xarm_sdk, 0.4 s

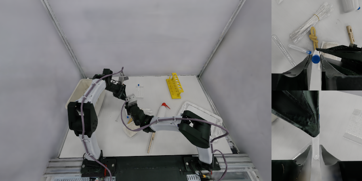R 350 132 130, 90 40 -17, 41 -91 1, 10. L 381 146 164, 13 -74 -66, -65 -57 51, 11. Camera -76 73 802, 63 0 -77, -2 -100 -2
right.set_servo_cartesian([350.2, 132.3, 130.1, 178.2, -80.5, 25.9])
right.set_gripper_position(99)
left.set_servo_cartesian([380.6, 145.8, 164.3, 142.6, -33.4, -25.8])
left.set_gripper_position(109)

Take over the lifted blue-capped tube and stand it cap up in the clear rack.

right.set_gripper_position(327)
left.set_servo_cartesian([380.7, 146.8, 163.4, 142.3, -33.0, -25.7])
left.set_gripper_position(0)
